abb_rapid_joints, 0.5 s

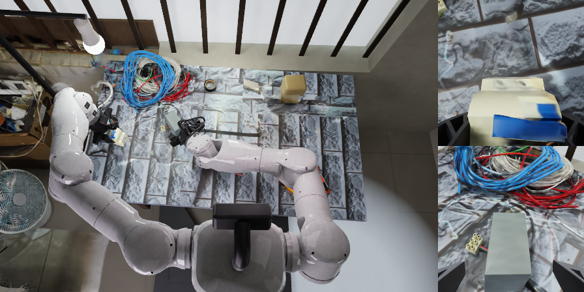R joints -30 -86 -4 -79 88 20 -46, 474 211 103, 63 45 -63, 60 -80 2, 73. L joints -6 -34 41 -48 -32 -32 -71, 429 470 112, -6 -25 -97, -97 23 0, 50. Camera -23 48 1292, 34 1 -94, 3 -100 0
T_ROB_R: MoveAbsJ [-29.6,-86.4,-4.3,-79.0,88.1,19.7,-45.8], vmax, fine, tool0;
T_ROB_R: g_MoveTo 73.2;
T_ROB_L: MoveAbsJ [-6.2,-33.6,41.0,-48.3,-31.6,-32.0,-70.8], vmax, fine, tool0;
T_ROB_L: g_MoveTo 49.6;

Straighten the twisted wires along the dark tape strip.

T_ROB_R: MoveAbsJ [-15.3,-64.3,-25.1,-95.9,77.1,15.0,-26.1], vmax, fine, tool0;
T_ROB_R: g_MoveTo 73.7;
T_ROB_L: g_MoveTo 7.0;
